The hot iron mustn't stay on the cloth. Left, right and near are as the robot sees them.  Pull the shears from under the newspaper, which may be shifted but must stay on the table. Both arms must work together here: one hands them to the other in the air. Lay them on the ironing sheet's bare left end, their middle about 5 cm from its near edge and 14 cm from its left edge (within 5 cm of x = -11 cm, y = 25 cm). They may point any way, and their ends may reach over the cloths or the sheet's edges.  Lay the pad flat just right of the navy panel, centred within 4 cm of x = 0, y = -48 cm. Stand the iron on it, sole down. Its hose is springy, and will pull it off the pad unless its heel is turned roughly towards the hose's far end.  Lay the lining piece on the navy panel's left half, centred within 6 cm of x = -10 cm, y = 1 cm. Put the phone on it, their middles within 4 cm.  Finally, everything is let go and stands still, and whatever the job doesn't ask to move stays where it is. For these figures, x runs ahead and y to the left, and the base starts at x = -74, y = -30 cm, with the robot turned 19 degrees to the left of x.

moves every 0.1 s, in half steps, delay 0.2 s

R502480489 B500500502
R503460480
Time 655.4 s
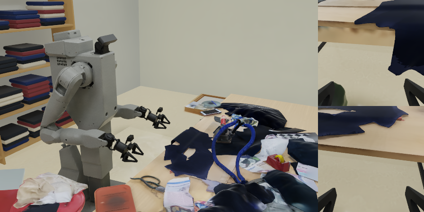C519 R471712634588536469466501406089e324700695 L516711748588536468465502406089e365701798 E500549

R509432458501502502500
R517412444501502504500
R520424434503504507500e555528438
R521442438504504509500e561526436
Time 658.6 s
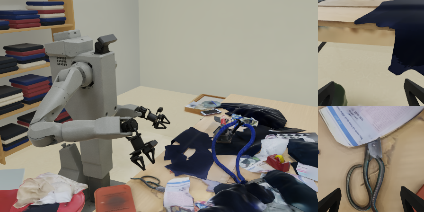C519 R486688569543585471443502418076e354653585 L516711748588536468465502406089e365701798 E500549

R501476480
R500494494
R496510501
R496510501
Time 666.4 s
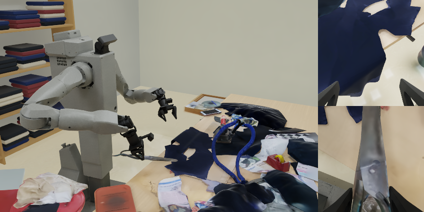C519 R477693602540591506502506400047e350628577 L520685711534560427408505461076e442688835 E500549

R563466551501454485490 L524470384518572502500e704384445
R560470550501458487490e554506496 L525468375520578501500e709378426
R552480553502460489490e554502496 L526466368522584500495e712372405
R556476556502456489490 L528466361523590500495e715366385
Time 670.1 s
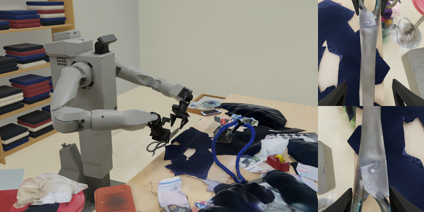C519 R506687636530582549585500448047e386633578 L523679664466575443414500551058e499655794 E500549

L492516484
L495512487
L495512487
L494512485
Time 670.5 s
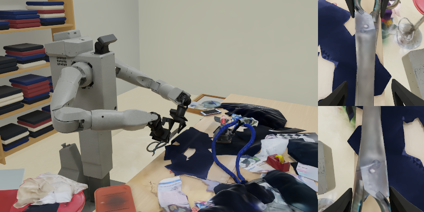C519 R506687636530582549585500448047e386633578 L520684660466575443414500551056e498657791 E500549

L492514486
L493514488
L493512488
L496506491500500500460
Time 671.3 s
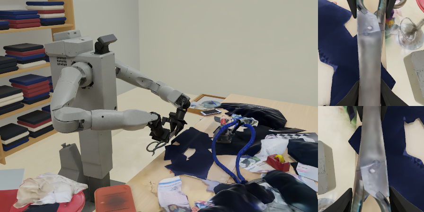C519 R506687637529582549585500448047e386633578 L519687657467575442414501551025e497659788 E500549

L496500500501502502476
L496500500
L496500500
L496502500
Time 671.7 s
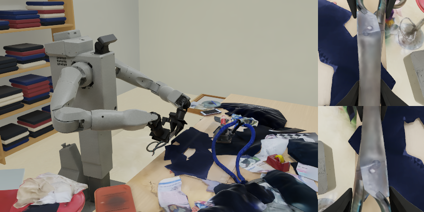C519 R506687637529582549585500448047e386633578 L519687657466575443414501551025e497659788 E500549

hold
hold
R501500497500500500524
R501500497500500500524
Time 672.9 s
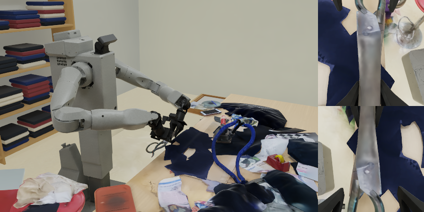C519 R507685637530582549586500449069e386632578 L519689657465575444414499552025e497659788 E500549

R460452447490506491500
R449460447488506492500
R467480464492504495500
R462490468488504492500 L499500515
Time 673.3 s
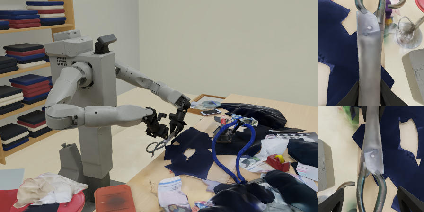C519 R500678630532582547585496448069e378628576 L519689657465575444414499552025e497659788 E500549

R450496466484504487500 L501500530
R432496464482504486500 L500502539
R448502460486506491500 L507510536
R449502462486506491500 L505510547503496501490
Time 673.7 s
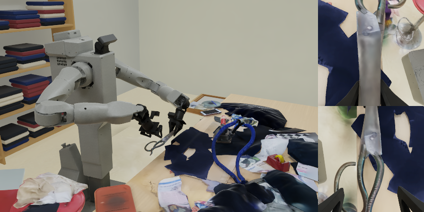C519 R492674624540583539583484447069e366623574 L518688659465575443415500552025e497659790 E500549

R445500463484504487500 L500508562
R431502465482504488500 L496506572
R447504463486506492500 L506510560
R450506464486506492500 L509510561502496499490
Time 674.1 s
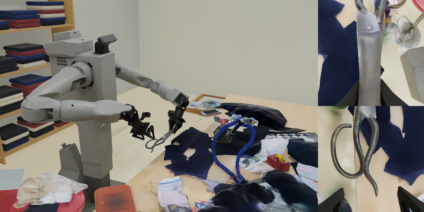C519 R483674617549582528579471446069e351618575 L518688668465574443414500552025e495659798 E500549

R447508463484506487500 L503506568
R432512464482504486500 L495506575
R445510463486506492500 L500512560
R450510464486506492500 L507512562503496501490
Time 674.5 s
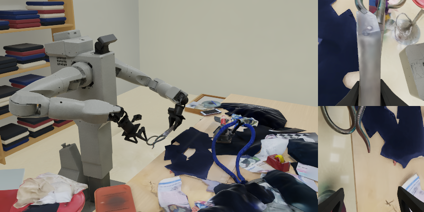C519 R473674610557580517574458447069e338612577 L518688679466574442414500551025e493658809 E500549

R450512464484504487500 L503506568
R437518464482504486500 L497506576
R445518463487506494500e453452522 L502510561503496501490e476500548
R452516465486506492500e463452521 L505512562e474500549
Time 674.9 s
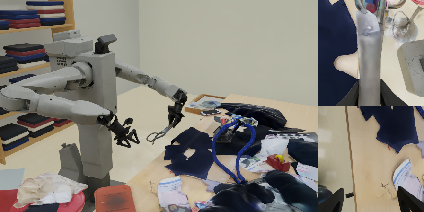C519 R464676602565576506567446449069e325606581 L518688690466574442414500550025e490657820 E500549

R446524465484504487500 L497512565
R425540460482506488500e453450529 L491512576
R437532464488506496500 L501510564
R455516466486504492496 L507508562502496499490
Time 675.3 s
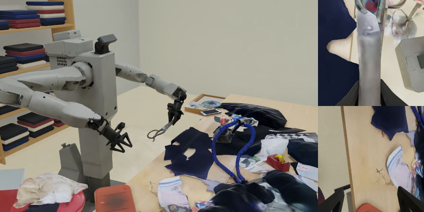C519 R455679595572569496560435453069e317598585 L518689702467574441413500549025e485655829 E500549

R455516466482504488500 L502506566
R439528459482506488500 L495508575501498502490
R449524468489506494500 L501514564505496502490
R456518470488504492500 L503512563504496500490
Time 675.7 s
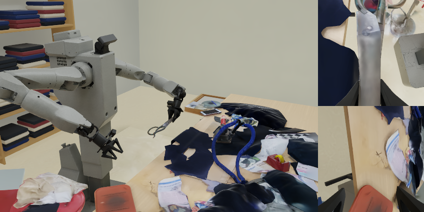C519 R445683588577562485552425459066e311592589 L518688713468574441413501548025e481652839 E500549

R453516460482504488500 L500506566
R440526455480506488500 L495504575
R450524466487506494500e505476502 L501510564
R457518467488504492500e511478496 L503510563503496501490
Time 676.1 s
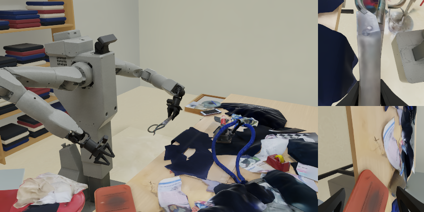C519 R436687581581553477544417465066e308589592 L518689725468574441412501548025e476647848 E500549

R450522466484504487500 L499506565
R434540461483506489500 L495506577
R454528469487506494500 L502510566504496500490
R465516471486504492495e523492487 L501508559504496500490e472478532
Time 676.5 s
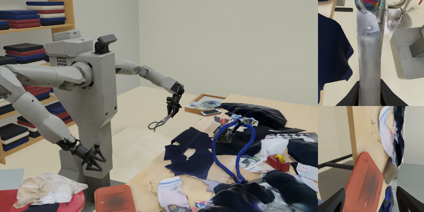C519 R426691574584543468535411473066e308586592 L518690736469574440412501547025e471642855 E500549

R467514474487502488495e528494483 L499504554e472480528
R453530473488502492500e528500483 L492510552
R448540475490504497500 L492518552504498505490
R466524483492502497500 L497512542
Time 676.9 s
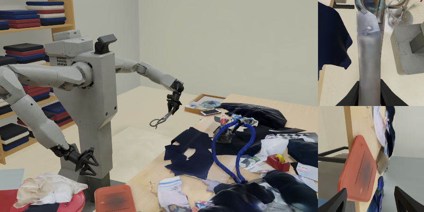C519 R420692567586533461527406481061e310585591 L519689746471574440411502546025e466637862 E500549

R489508494 L499506526
R493504494497500497500 L500506522
R491506493497502497500 L500504522
R488508492495500498500e513502491 L500504522
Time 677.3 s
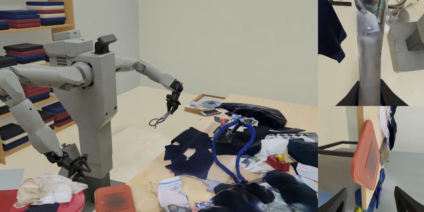C519 R413697564586530458525405484061e312586590 L518690752470574440411500545025e463633865 E500549

R488508492497500497500e515502490 L500506523
R484512493497500499500 L502506523
R483514494497502499500 L500504523
R487508494 L501504519
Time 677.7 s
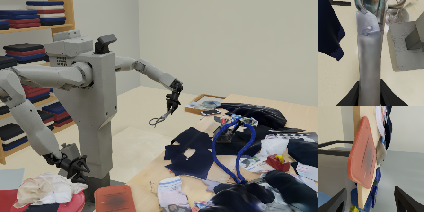C519 R412697562587525457522403488061e314587589 L518691755469574440411500546025e462632866 E500549

R493506498 L501504515
L501504508
L500504506
L500504506
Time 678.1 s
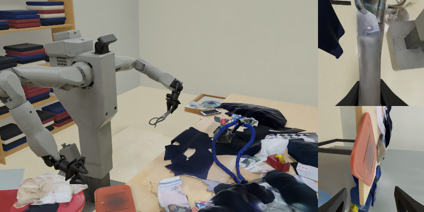C519 R410698561587524456522403489061e314587588 L518691757469574440411500545025e461630867 E500549

L500504506
L500504506
L500502504
hold
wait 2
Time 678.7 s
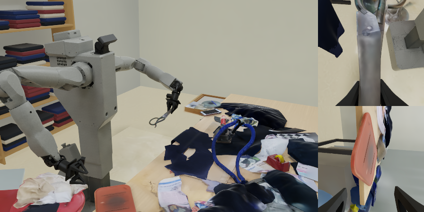C519 R410698561587524456522403489061e314588588 L518691758470574441411499545025e461630867 E500549

R507514495495500493500
R512528491493498488500
R524550491493496481492
R537554490494492483492
R540528487491494482495e473596513
R535512484490496478500e468582517 L504506499
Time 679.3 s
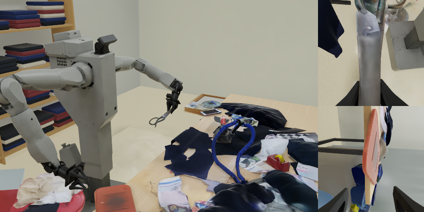C519 R409706560587520456518402491055e316596586 L518691758469574441411499545025e461631868 E500549

R542508482490496480495e475580514 L500506500
R535498486490496480495e474568516
R541500478491496482500 L500496500
R525502482492500484500 L501494502
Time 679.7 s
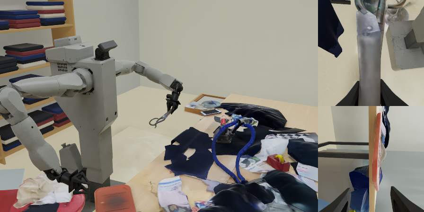C519 R413711559590512458511401494050e312609588 L518692758469574441411499545025e461637868 E500549

R525512488496500489495 L500496500
R531514486496500491495 L497496499
R539508485497500493494 L497490499
R539506485498500494500 L500488500
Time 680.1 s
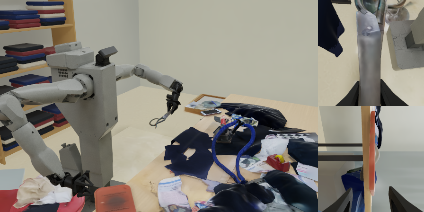C519 R418711556590504457503400498045e310618589 L519693758470575441411499545025e461643869 E500549

R527504492 L501492502
R513500495497500499460 L501494502
R503500497497500499460 L500492500
R501500497500500500474 L499496498
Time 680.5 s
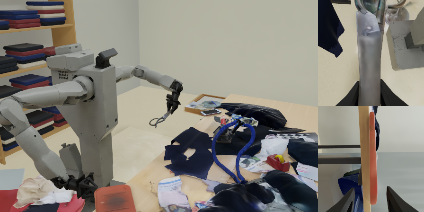C519 R423711554591500458500400499034e312623588 L518692758470574441411499545025e461645869 E500549

R502500499500500500492
R501500497500500500492
R504500499500498500492
R499488503499500498492
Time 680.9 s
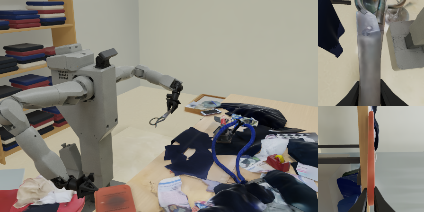C519 R424711554591499458499400500009e312623588 L519691758470574441411499545025e461645869 E500549

R491476505499500496492
R488468507
R487458505495500493492
R494468502495500491492
R502476499495498493492
R504482500497498493492
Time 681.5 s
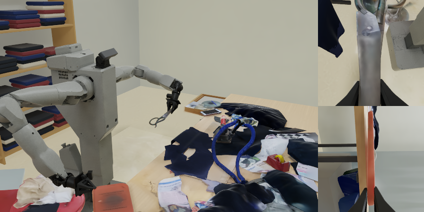C519 R421709554590501457500400499009e309621590 L518691758470574441411499545025e461645869 E500549

R505484502497498493492
R504484500495500493492
R504486499495500493492
R502490499
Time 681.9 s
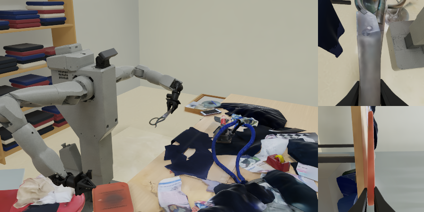C519 R421707555591500458499400499009e308620591 L518691758470574441411499545025e461645869 E500549

R501494502
R501496502
hold
hold
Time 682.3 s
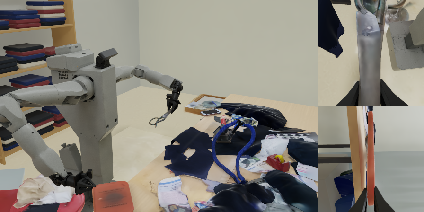C519 R421706555591498458498400500009e308620591 L518691758470574441411499545025e461645869 E500549

hold
R512498519499498498492
R522498541499496498492
R534500560499492498492
R537502567501492497492
R537504567502492499492
R537504569502490499492
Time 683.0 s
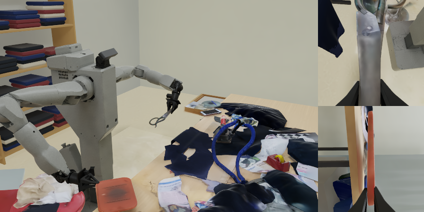C519 R425705562591497460498400502009e309621590 L518691758470574441411499545025e461645869 E500549

R536506570500490500492
R535510568501492502492
R536510572503492501492e535512480
R538512576503490503492e540512476
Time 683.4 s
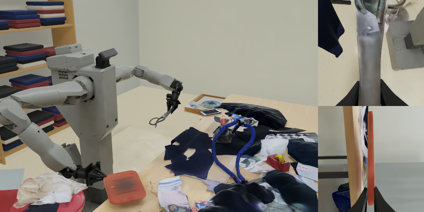C519 R432704574593496465496400502009e312623588 L518691758470574441411499545025e461645869 E500549

R535516579503490503492e543516477
R532524588504490505492e541522478
R534522588503490503492
R530520578503492503492
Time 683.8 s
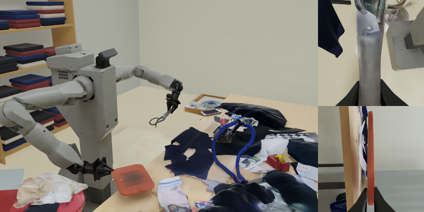C519 R440703586595496470496400502009e317625585 L518691758470574441411499545025e461645869 E500549

R529520564503494503492
R529524558504492505492
R526538533504494511492
R521548511504498516492
